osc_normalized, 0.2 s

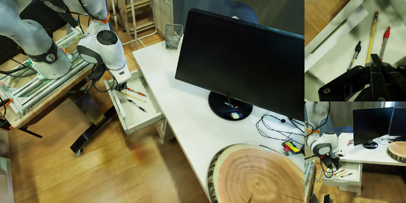R 175 -272 -17, 4 -1 -100, 90 44 3, 0. Camera -67 -695 733, 33 31 -89, 67 -74 -1

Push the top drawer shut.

[-0.124, -0.023, 0.027, -0.013, -0.033, 0.074, 1.00]
